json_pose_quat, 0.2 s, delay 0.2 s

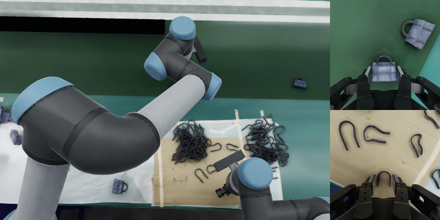R 244 -149 28, 0 0 -100, 47 -88 1, 32. L 658 25 28, 0 0 -100, -94 -34 0, 42. Camera 121 65 988, 38 1 -93, 3 -100 0
{"right": {"position": [0.244, -0.149, 0.028], "rotation": [0.003, 0.970, 0.242, 0.002], "gripper": 0.032}, "left": {"position": [0.658, 0.025, 0.028], "rotation": [0.001, 0.819, -0.574, -0.001], "gripper": 0.042}}

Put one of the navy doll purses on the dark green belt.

{"right": {"position": [0.244, -0.150, 0.022], "rotation": [0.003, 0.970, 0.241, 0.000]}, "left": {"position": [0.658, 0.025, 0.022], "gripper": 0.002}}
